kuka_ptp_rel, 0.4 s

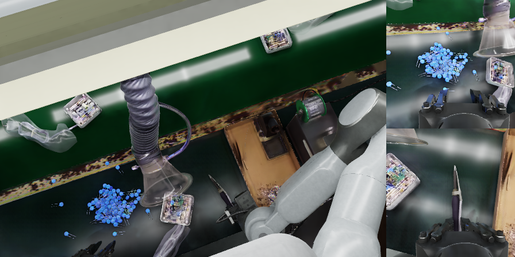R joints 14 44 -116 131 106 18 59, 219 -154 21, 32 10 -94, 25 -97 -1, 16. L joints 77 11 15 -132 -88 1 -11, 230 220 122, 38 -43 -82, -31 -89 33, 44. Camera 126 2 1327, 27 -10 -96, -34 -94 0

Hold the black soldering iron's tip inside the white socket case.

R: PTP_REL {A1 -0.12, A2 0.13, A3 0.08, A4 -0.18, A5 0.02, A6 -0.01, A7 0.00}
R: GRIP(0.0)
L: GRIP(45.2)
